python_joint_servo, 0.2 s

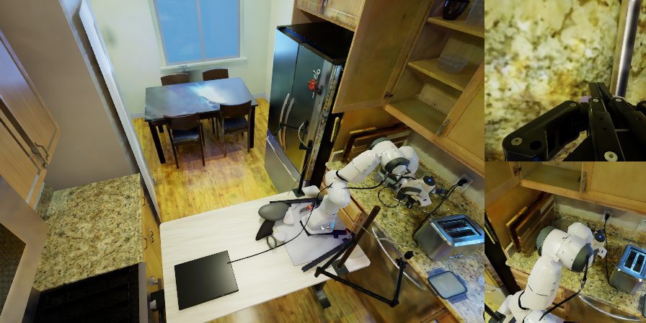R joints -21 24 10 -126 20 159 22, 592 -93 27, 22 16 -96, 76 59 27, 0. Camera -834 -745 1411, 23 70 -67, 95 -31 0
arm.servo_j([-0.363, 0.426, 0.179, -2.194, 0.343, 2.783, 0.384])
arm.gripper.move(0.000)

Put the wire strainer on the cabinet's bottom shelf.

arm.servo_j([-0.373, 0.368, 0.153, -2.148, 0.326, 2.662, 0.382])
arm.gripper.move(0.034)
